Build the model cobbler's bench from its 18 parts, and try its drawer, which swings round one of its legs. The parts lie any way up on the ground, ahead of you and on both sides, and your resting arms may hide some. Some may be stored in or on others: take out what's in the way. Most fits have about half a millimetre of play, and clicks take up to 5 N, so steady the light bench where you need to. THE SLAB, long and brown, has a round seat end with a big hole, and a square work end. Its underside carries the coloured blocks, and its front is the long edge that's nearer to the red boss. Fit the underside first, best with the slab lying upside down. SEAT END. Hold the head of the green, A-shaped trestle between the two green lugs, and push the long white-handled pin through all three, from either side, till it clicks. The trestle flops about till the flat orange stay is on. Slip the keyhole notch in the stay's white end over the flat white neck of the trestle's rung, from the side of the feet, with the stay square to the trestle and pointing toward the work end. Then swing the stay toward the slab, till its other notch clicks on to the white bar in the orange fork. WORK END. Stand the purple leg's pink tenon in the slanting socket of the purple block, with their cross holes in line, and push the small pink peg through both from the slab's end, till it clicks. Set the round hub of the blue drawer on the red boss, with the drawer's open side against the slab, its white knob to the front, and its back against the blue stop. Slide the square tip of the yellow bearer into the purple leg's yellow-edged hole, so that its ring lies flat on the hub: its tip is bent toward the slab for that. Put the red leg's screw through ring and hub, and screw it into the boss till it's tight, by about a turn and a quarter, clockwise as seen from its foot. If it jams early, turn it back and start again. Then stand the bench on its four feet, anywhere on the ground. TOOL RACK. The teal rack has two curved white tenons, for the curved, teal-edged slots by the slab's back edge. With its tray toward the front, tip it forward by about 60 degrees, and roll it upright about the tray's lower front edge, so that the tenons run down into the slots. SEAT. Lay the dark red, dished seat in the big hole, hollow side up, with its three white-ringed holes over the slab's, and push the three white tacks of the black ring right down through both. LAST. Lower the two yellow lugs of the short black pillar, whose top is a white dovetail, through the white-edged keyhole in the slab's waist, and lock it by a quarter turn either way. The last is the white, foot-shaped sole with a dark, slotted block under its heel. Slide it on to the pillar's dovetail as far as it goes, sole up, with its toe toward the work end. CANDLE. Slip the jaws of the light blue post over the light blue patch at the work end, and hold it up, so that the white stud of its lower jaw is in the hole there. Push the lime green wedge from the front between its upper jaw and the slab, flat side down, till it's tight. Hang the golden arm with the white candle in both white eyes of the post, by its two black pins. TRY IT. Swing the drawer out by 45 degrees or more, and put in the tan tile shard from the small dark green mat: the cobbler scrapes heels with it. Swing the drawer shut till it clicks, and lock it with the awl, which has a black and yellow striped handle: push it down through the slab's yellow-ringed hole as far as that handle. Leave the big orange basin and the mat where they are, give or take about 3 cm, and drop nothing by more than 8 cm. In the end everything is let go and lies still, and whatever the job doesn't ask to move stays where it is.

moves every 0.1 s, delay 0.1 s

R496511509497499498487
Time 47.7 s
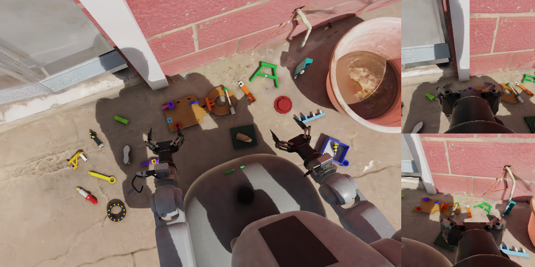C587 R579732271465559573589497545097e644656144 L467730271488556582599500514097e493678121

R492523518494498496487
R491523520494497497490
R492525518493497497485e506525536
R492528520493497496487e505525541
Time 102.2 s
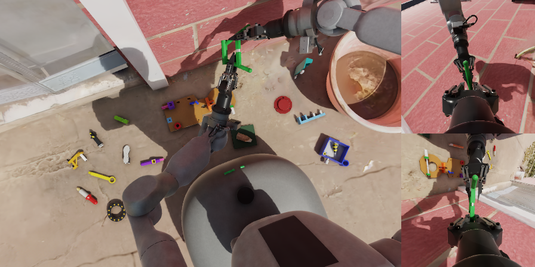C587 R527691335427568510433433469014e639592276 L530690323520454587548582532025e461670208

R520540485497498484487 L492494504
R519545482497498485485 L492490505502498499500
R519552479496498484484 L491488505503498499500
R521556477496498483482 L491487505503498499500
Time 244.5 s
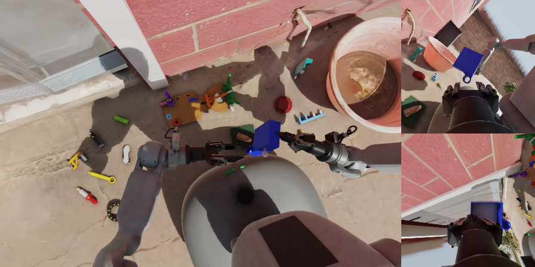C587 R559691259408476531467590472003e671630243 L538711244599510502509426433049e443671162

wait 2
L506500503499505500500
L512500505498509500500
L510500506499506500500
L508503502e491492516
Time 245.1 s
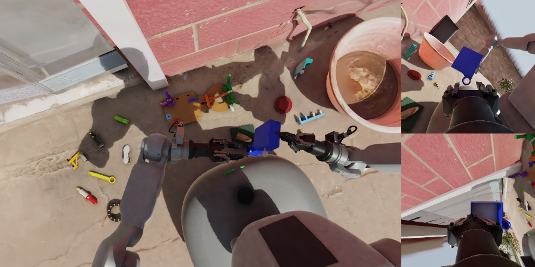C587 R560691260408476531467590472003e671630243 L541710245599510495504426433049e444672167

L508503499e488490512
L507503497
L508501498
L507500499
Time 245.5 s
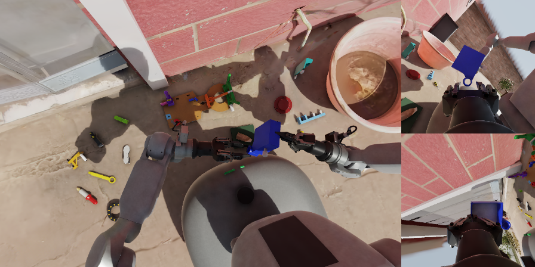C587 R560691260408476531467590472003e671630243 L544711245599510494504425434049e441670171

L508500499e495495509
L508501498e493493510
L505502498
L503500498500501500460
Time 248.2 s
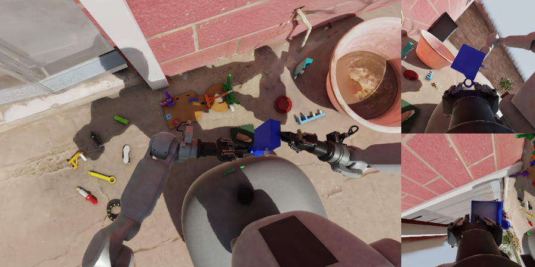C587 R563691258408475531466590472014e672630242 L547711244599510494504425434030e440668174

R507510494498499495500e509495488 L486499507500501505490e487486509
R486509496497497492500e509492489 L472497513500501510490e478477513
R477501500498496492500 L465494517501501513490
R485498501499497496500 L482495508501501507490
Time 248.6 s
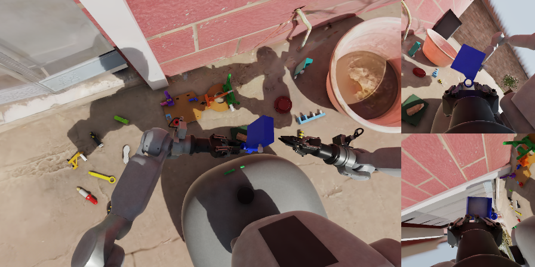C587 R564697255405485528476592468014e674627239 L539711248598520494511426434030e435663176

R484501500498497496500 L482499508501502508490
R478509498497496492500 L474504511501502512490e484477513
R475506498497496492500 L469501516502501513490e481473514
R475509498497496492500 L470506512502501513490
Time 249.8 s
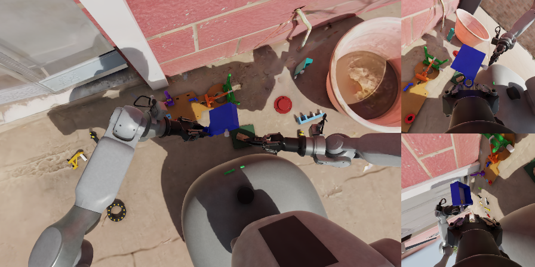C587 R537717253404525509519587455014e670630244 L505724264573569496545449427030e423643187

R478521498498496494500 L479519510503500512490e496487510
R478526499498496493500 L475524510503500513490
R478524499498496493500 L477523509503500512490
R478524498498496494500e485521505 L478524510504500512490
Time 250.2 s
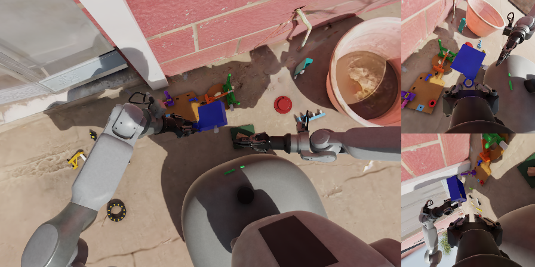C587 R531726253406534503529584453014e665636248 L497732268562579500552459425030e422640189

R479526499498496494500e485523503 L479525510505500513490
R479526499497496494500 L479526509504500512490e500495508
R479525500498497494500 L481526508504500512490e501495510
R479526498498497494500 L480528508504500512490
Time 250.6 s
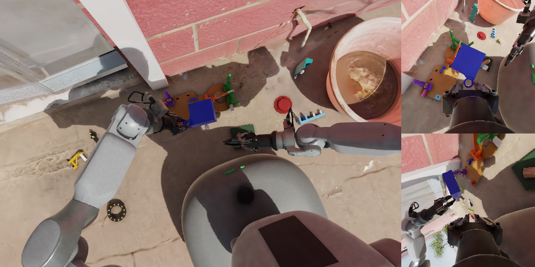C587 R523738252410544496541578452014e657645251 L487743273545589507559476423030e423639191

R480527498498497494500e481525500 L481528508504500512490
R481527499498496495500e482526496 L481530507504499512490
R481526500498497495500 L482531506504499511490
R481526502498498495500 L483532506504500511490e506505510
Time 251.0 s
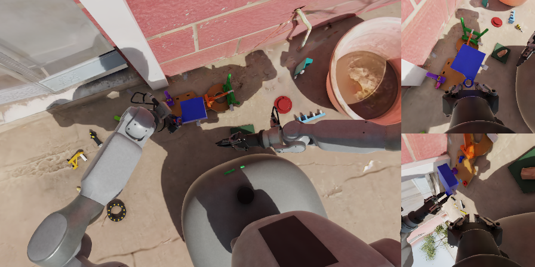C587 R517749251415551490549573452014e651652252 L479753276531594513563491423030e424641193

R487516499499498497500 L489521504502500507490e504499510
R487519499499498496500e487520491 L495517501500500503490
R486527498498497495500e483526488 L496518503501500503490
R482525499498498496500 L497521500
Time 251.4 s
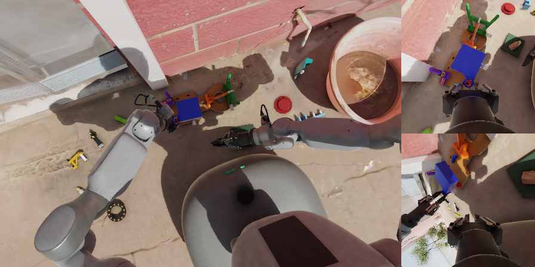C587 R513758251419557486556568452014e644658252 L475762278522596517564499423030e426642196

R487514502 L499515498
R490512500499499498500 L498509500
R491514499499499497500e489516489 L499506501e501495508
R490513499e489518486 L501506500e501494509
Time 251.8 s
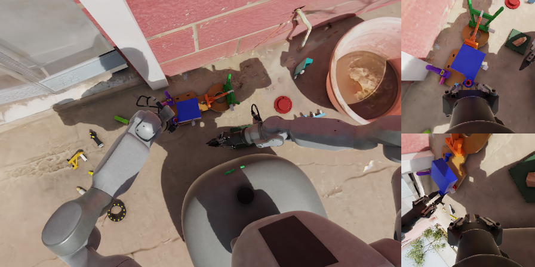C587 R509766251422561484560564453014e638664250 L475768278521596517564499423030e428645197

R490509499498500499500 L499505500
R493508502 L500504500
R494506501 L501503500
R495506499500499499500e494510490 L501503500
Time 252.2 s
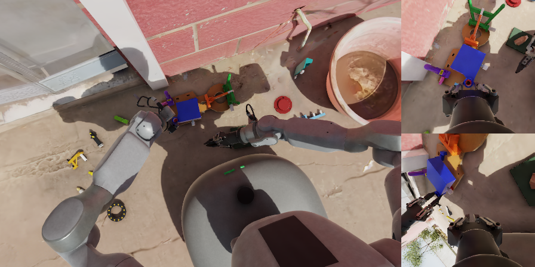C587 R507770251424562482562562452014e634668247 L474769278521596517564500423030e428643199

R495506498e494511488 L501504499e500494508
R492505500499500499500 L501504499e500493509
R494504501 L499502500
R496501500
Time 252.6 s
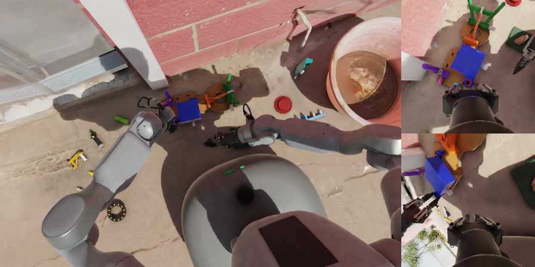C587 R505773251425564481564561453014e632671245 L474771278521596516564499423030e428642201

R498499499e500503496
R498499499e500503496
R497499499
R498499499
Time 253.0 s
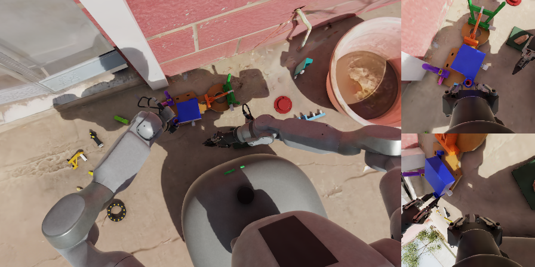C587 R505773251425564481564561453014e632672244 L474771278521596516563499423030e428642201

hold
hold
hold
hold
hold
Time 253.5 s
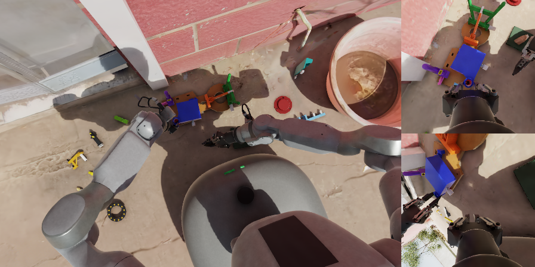C587 R505773251425563481564561453014e631672244 L474771278521596516563499423030e428642202

L500500500500503501490
L499500499501505501490
L499501500501503500490
L498502498
L498502498e500496505
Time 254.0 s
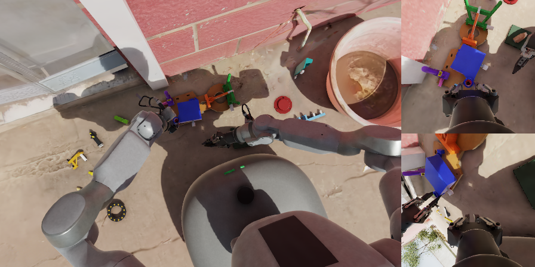C587 R505773251425563481564561453014e631672244 L474771278521596517560501420030e428641202

L499502498e500496505
hold
hold
hold
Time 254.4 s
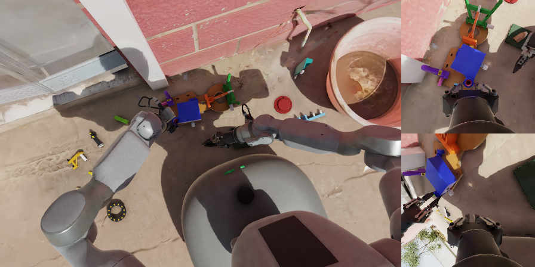C587 R505773251425563481564561453014e631672244 L474771278521596516560500420030e428640203

L500504500
L500508499
L500508499
L499507499
L499507499
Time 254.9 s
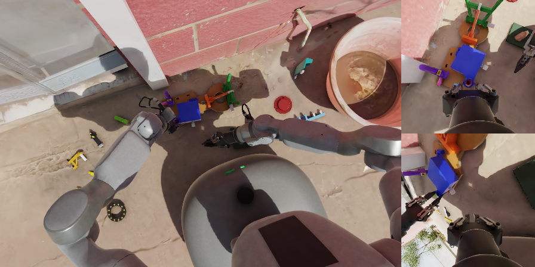C587 R505773251425563481564561453014e631672244 L474774278521596517560500420030e429641204

L499508498e503499507
L499508498500499500490e503498506
L497506499500498501490
L498504499499495501490
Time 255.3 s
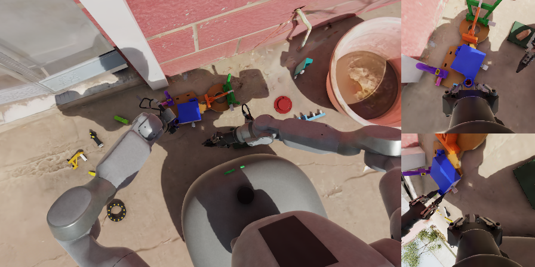C587 R505773251425563481564561453014e631672244 L474776278521596517561501421030e430642205

L500503498499493500490
L501501500500493499490
L501501500500493499490
L501501500500496500490
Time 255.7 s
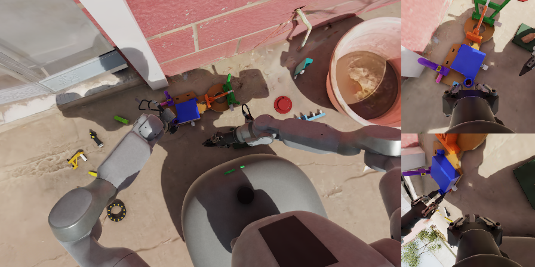C587 R505773251425563481564561453014e631672244 L473777278519596518568500427030e430643204

Le500497503
Le500496504
hold
hold
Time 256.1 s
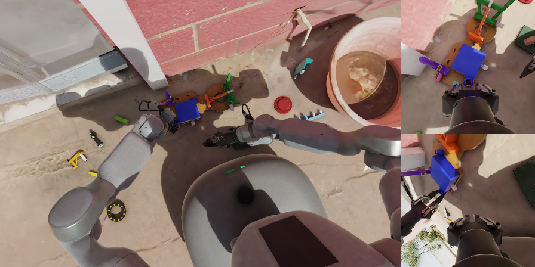C587 R505773251425563481564561453014e631672244 L474777278519596519570500428030e430643205

hold
L500501499500500500515
L500501499500500500515
L500501499500500500513
hold
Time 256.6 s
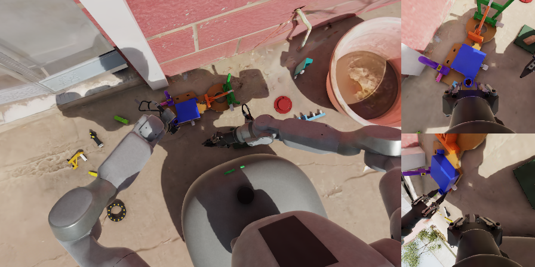C587 R505773251425563481564561453014e631672244 L473777278519596519570500428042e430642205

hold
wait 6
R501496506505494501500 L498487498
R502493513510488502500 L495475496
R503491520513486502508 L488469491500496500500
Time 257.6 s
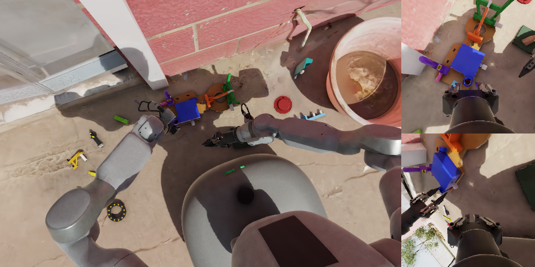C587 R505772252426564479566564460014e631671245 L473774277519596519570500428044e429641203

R505492519513486501508 L486470487500492500500
R503495510507492501506 L492482491500495500500
R502496511507491501505 L490493490500491500500e492489490
R504496512510487501500 L480499485500484500500e490491484
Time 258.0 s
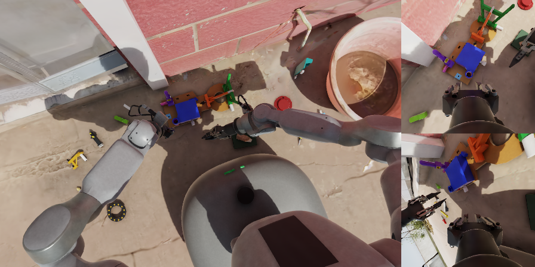C587 R507769257429566475570570484022e629666252 L468765273516596521578500437044e422635195

R502492519513486502507e492482524 L470502477499481501500
R502493516513486502505e491480525 L473502476499481501500
R505497514512485501508 L476501478500482500500
R506498514512485501505 L475501479500481500500
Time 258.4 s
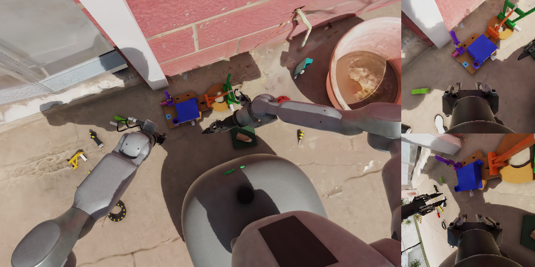C587 R508766265432569473568572512029e626660260 L455766264509597524592501461044e418633187

R503497517512485501507 L473501479500481501496e493491483
R502496516512485501505e486479522 L475500480500481501500e494490486
R502496516513485502507e485477523 L473501478499482501495
R504499515513485501505 L473502477499482500500
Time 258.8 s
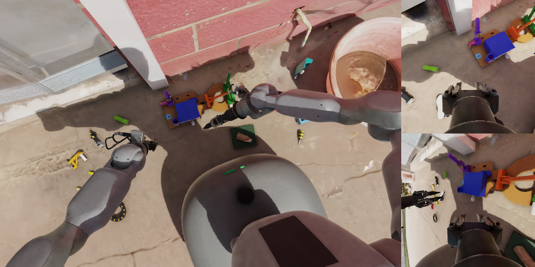C587 R508764271436571472562570535036e623655266 L446766257501597525599502485040e416631180

R505502514512485501507 L473501479500481501500
R502499516512485502505 L473500480500481501500
R502499517512486501507e483479516 L475501479499481500500
R503500516513486501505e482478516 L472501480500481501500
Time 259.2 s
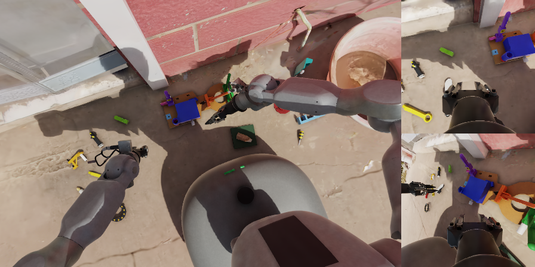C587 R510764278440575472550562560043e618649271 L435767249494597523599503513038e415629172

R505502515513484501508 L472501480500481501500
R505503513512484501505 L472501478499481501500
R503502517513485502507 L472501480500481501495
R502502516512485502505 L471501480500481501495
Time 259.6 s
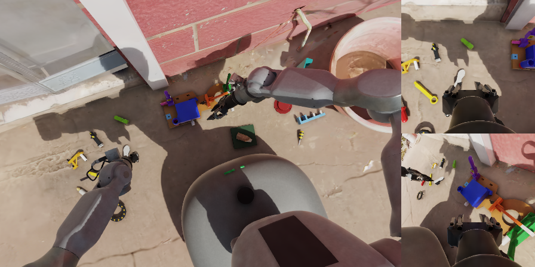C587 R512765284444579474534550580051e612642276 L424768241487597520592504540038e414628167

R503503516512485501507 L470501478499481501500
R502503517513486501505 L470500479499481501500
R502503516512485502507 L470501479500481502500
R503505515512485502505 L470501479500480502500
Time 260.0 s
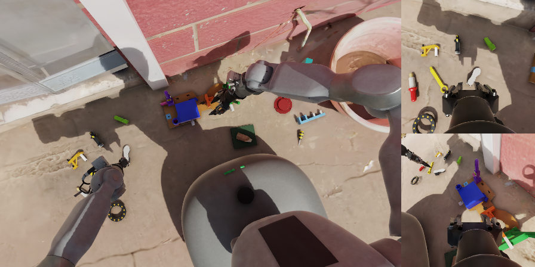C587 R513766291448582477514535593058e608639278 L413768232481597515577505564034e414626163

R503505517513485501507 L470501478499480501500
R503505516512485501505 L469500480499481501500
R502505515511486502507 L471500481500483502495
R502505513510489501505 L475501483500485502495
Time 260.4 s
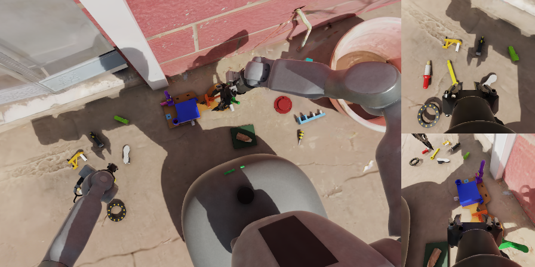C587 R515768298450585482490516598066e604637279 L400769224476597508554507584033e414625161

R502504510508491501500 L480501486500488501500
R500501505504495501500 L487499493500494500500
R501502505503496500505 L489499494500495500500e501503494
R500502505504495500505 L490500494500494500500e501503494
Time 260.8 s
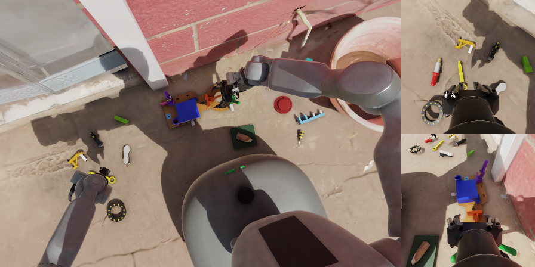C587 R515770301451586484481508598070e602637280 L395769220475597505544507590030e414625159

R500501505504495501500 L490500492500493501500
R500501504503496501500e501504499 L490499494500494501500
R500501505503497500500e502504498 L492500494500496500500
R499501504502497501500 L491500495500496501500
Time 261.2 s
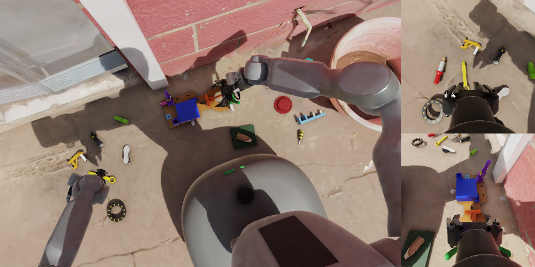C587 R515770303452586485475503597073e601638279 L392769218474597503537507593030e414626158

R500501504503497501500 L492500494500496501500
R501501504503497500500 L493499496500496500500
L495499498
R499499499 L496499499
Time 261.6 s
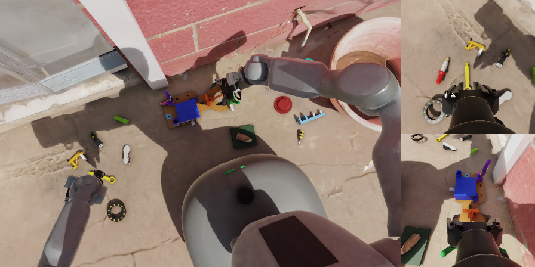C587 R516771305452587487472499596073e601638279 L390769216474597501532508594030e414626158

hold
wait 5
L496514500
L491529500
L493523498
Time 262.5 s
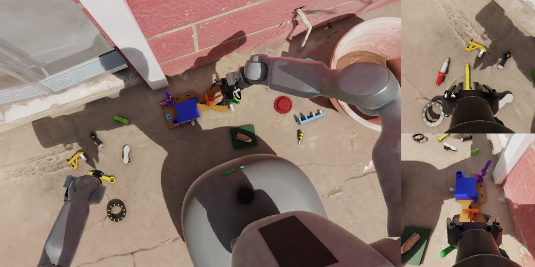C587 R516771305452587486471499596073e601638279 L388773216474597502531507595030e414628159

L492519496
L492523499500500501500
L495524498
L494519497
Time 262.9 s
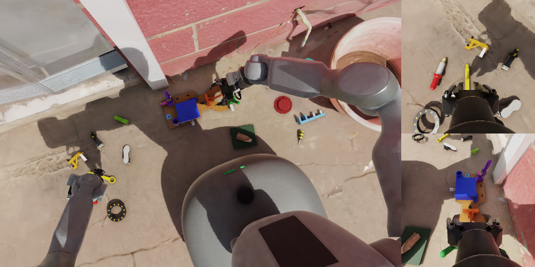C587 R516771305452587486471499596073e601638279 L386782216474597502531507595030e416634163

L494513498
L497510499
L499505499500500501471
L500502499500501500471
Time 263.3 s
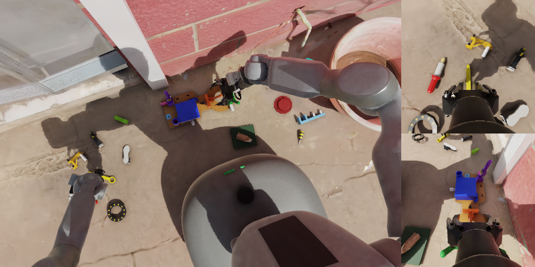C587 R516771305452587486471499596073e601638279 L384786216473596501531507595024e418638166

L502502499500501500482
L503502500500501500488
L503502500500500500488
L503502500500500500488
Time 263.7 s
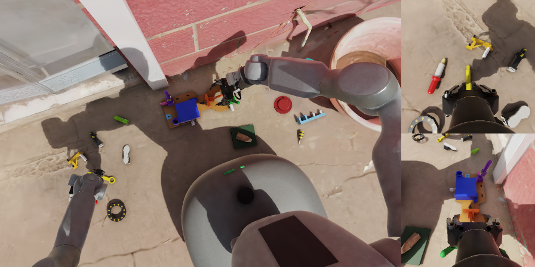C587 R516771304452587486471499596073e601638279 L383786216473596502531507595014e418638166

L503497500
L503492500
L501480500
L498471502
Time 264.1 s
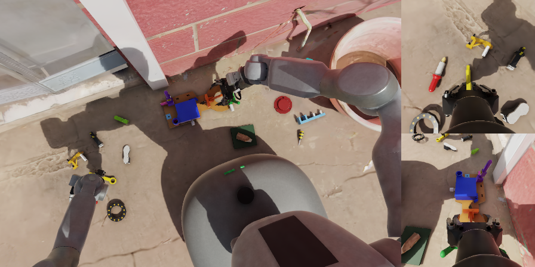C587 R516771304452587486471499596073e601638279 L384783215473596501531508595014e417635164

L500467504
L502467505e495481482
L502480505e498491488
L501493504
